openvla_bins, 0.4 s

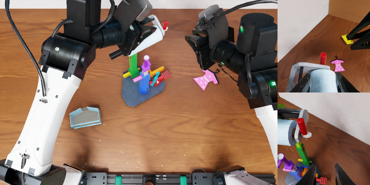R 140 -146 609, -53 -50 69, 79 -58 19, 20. L 25 -165 578, 80 -30 52, 50 82 -30, 27. Camera 909, 0 -33 -94

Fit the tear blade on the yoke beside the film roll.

155 132 151 123 135 152 225 128 128 128 128 128 128 76
